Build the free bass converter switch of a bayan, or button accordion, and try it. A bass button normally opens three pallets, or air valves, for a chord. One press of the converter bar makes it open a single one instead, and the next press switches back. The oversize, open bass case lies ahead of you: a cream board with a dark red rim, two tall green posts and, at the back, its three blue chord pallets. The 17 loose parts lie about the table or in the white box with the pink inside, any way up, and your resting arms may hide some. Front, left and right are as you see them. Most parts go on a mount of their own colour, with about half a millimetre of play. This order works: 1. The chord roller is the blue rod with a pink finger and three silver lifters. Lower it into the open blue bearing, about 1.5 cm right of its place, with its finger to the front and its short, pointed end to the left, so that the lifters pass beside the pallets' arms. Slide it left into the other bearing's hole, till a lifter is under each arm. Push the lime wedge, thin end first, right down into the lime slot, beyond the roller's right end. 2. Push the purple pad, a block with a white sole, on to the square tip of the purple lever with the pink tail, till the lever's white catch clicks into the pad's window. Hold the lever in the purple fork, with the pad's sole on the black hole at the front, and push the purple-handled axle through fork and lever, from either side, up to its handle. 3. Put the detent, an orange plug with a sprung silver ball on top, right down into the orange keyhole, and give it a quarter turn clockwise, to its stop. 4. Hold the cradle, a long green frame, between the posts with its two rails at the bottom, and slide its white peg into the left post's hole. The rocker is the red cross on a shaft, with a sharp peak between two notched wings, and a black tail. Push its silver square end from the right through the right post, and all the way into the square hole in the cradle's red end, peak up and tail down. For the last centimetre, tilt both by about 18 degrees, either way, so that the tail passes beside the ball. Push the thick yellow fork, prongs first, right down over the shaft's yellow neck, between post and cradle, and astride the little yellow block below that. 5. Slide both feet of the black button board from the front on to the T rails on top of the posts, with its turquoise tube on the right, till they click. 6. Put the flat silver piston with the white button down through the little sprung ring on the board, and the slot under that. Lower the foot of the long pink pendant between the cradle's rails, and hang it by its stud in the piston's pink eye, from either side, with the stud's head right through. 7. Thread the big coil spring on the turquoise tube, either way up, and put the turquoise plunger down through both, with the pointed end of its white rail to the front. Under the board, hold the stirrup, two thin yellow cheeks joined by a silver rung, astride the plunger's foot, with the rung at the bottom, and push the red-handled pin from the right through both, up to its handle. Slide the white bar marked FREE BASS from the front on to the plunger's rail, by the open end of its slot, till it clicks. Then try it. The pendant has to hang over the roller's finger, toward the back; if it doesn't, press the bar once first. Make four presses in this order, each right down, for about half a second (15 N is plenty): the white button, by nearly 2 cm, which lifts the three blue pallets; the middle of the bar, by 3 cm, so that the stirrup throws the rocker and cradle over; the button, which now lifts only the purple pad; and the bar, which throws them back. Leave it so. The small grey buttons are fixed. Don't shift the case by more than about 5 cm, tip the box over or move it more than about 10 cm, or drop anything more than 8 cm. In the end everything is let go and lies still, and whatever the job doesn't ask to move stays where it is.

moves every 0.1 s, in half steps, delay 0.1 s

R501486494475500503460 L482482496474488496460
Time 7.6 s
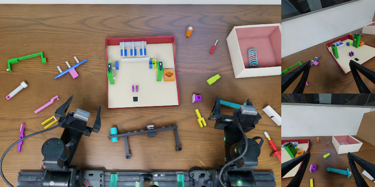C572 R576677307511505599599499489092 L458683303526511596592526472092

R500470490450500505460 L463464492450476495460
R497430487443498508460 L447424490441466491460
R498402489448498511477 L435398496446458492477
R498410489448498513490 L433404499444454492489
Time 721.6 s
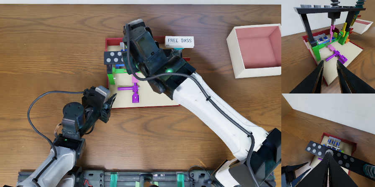C572 R496657341469565569592502539000 L476695314551535578584498446031

R496506509 L500504498
R496508507
R496506507
R497508505
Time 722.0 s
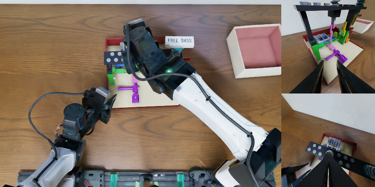C572 R496657342469564570592502539000 L476696314551535579585498447031

R497510505
R497508505
R499504504
hold
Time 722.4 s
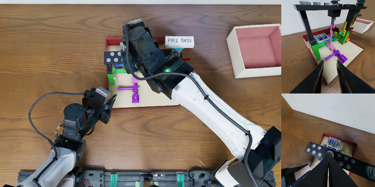C572 R495658342469565570592502539000 L476696313551535579585498447031

hold
hold
R503506505
R507516508
R507526506
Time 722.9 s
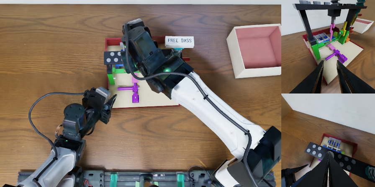C572 R495658343469564570592502539000 L476696313551535579584498447031

R508534502
R508532502
R508532500
R510532500
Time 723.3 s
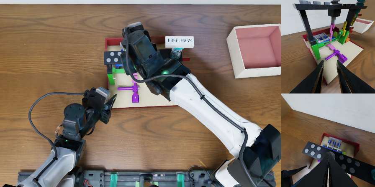C572 R495662343468564570592503539000 L476696313551535579584498447031

R511530498
R511526498
R511528496
R513532495
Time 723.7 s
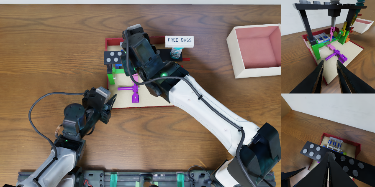C572 R494665344468562571592503539000 L476696313551535579584498447031

R514538493495498495500
R514538491493498492500
R514538491492498492500
R514536491492498492500
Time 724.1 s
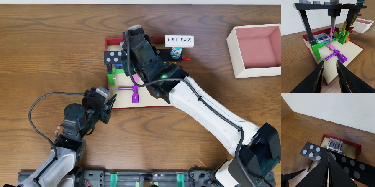C572 R494666344467561572592503539000 L476696313551535579584498447031

R514530493493498492500
R514528493493498492500
R514528493493498492500
R512528492493500494500
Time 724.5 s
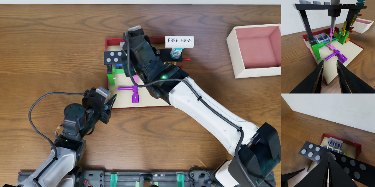C572 R494666344467561572592503539000 L476696313551535579584498447031

R511528494493500494500
R511524496493500494500
R511524496493500494500
R509524496493500494500
R509524496493500496500
R511524496493500496500
R509524496493500496500
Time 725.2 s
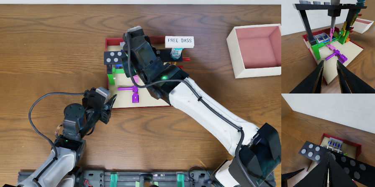C572 R494666344467561572592503540000 L476696313551535579584498447031

R509524496493500494500
R509524496493502494500
R509522496493502494500
R509524496493502494500
R509522496493502494500
R509522496493502494500
R509508498493500494500
R511492498493500494500
R510478500493500494500
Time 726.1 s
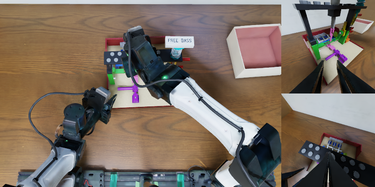C572 R495666344467562572592502540000 L476696313551535579584498447031

R505462505
R494444507
R482426508505498505500
R477410509508498508500
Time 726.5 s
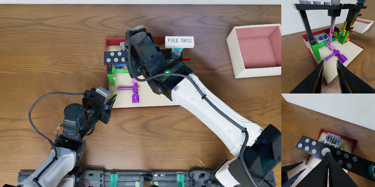C572 R499666341473570566592499539000 L476696313551535579584498447031

R475394513512498513500
R472382514515498516500
R475376513517498516500
R475376511517498516500
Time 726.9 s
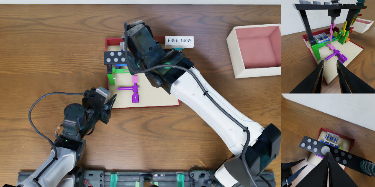C572 R499660341475573564592497539000 L476696313551535579584498447031

R475376509516498518500
R481378510518498518500
R487380512517500516500
R510398510517500516500
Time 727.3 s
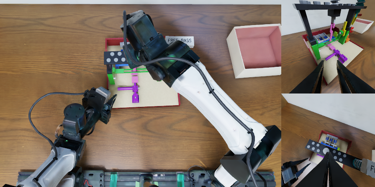C572 R499649341475572564592497539000 L476696313551535579584498447031

R530414515517500516500
R549428511515498516500
R557428502517496514500
R556424496519494516500
